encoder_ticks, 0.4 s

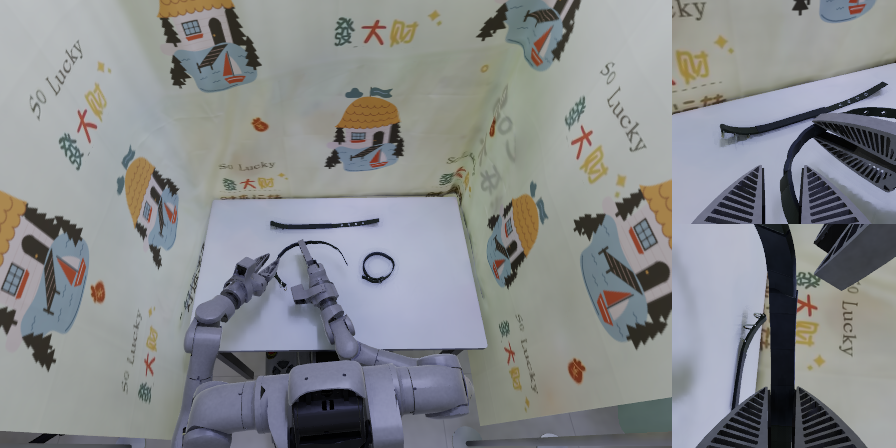R joints -67 -25 -65 -109 -76 -48 3, 542 64 84, 95 30 -10, 9 6 99, 20. L joints 93 22 -13 -151 -14 68 -28, 477 165 121, 74 -41 -54, -49 -87 0, 31. Camera -81 -15 1272, 51 -3 -86, -8 -100 -1
1289,1761,1308,813,1186,1498,2086,20,3106,2299,1900,324,1894,2825,1731,31

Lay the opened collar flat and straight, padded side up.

1321,1716,1293,759,1107,1485,2242,16,3209,2244,1779,265,1878,2772,1696,36
